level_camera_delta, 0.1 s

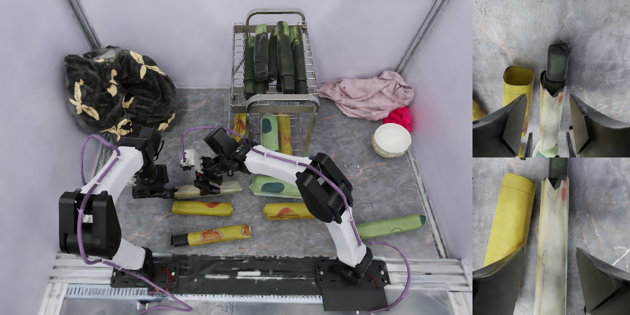R -135 885 430, -75 65 -12, -14 2 99, 60. L -253 881 411, -10 100 -1, -15 0 99, 50. Camera 962, -2 86 51, 100 2 0

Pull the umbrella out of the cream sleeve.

R500500500500500500499 L501499498500501500501
